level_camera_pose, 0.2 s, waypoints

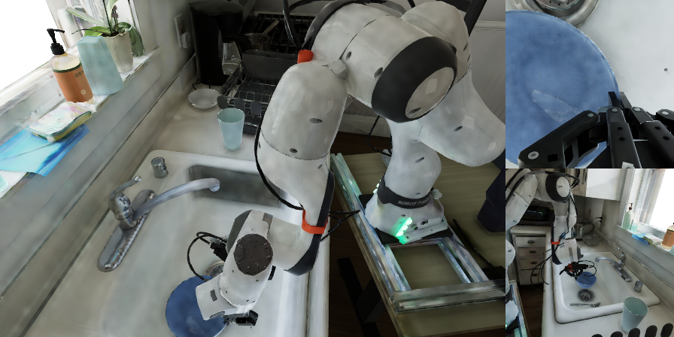R -62 790 280, -19 98 3, 92 19 -35, 4. Camera 660, 0 69 73, 100 0 0
R484697320481598503592519465004

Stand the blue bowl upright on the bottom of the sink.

R484699321481598504592519465000
